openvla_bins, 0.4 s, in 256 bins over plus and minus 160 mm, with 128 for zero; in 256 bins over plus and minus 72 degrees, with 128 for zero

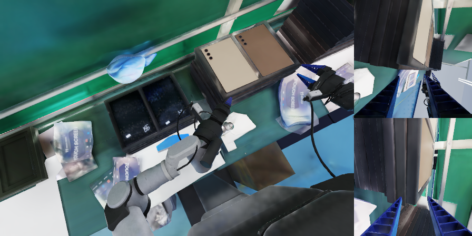R 557 -213 691, -53 -62 57, -24 -54 -81, 50. L 214 -65 651, 50 -68 54, 15 -54 -83, 50. Camera 866, 0 -22 -98

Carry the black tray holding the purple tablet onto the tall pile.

136 137 115 128 128 128 124 120 138 115 128 128 128 124
